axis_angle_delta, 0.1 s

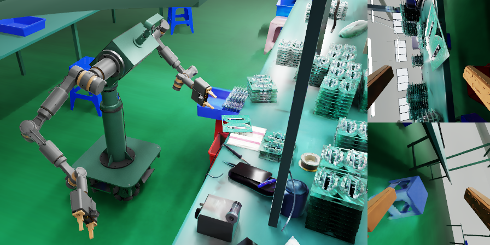R 512 -984 9, 60 -77 -22, -14 -37 92, 72. L 685 4 75, 88 -44 -21, -18 9 -98, 72. Base. Camera 1192 -1689 1099, -31 77 -55, 93 37 0

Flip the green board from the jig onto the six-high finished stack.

right position: 0.0 0.0 0.0
left position: 0.4 -0.2 -0.4; rotation: 0.93 -0.05 0.35 0.3
base: 0.0 0.0 0.0
